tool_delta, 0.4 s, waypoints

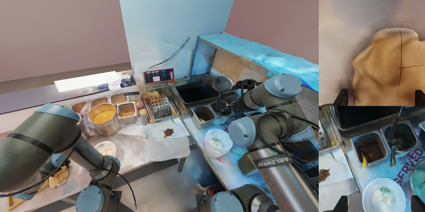R 365 494 447, 3 87 50, 100 0 -6, 87. L -679 922 289, -5 100 -4, -75 -6 -66, 88. Camera 935, -1 71 70, 100 1 0

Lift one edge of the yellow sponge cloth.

L500515500500500500488
